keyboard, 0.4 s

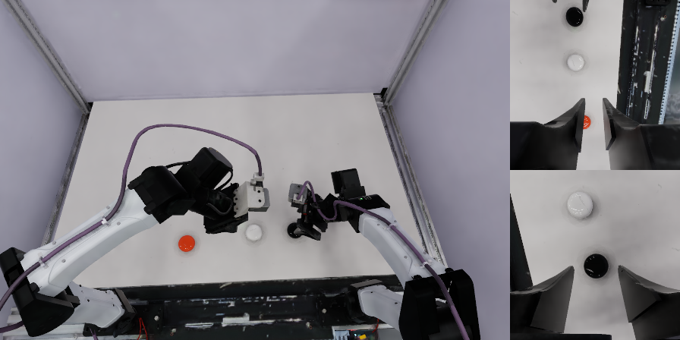R 123 822 314, -75 64 15, 19 0 98, 62. L -47 687 257, 60 80 2, 8 -3 -100, 23. Camera 918, 0 86 50, 100 0 0

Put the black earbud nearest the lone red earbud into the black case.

esc
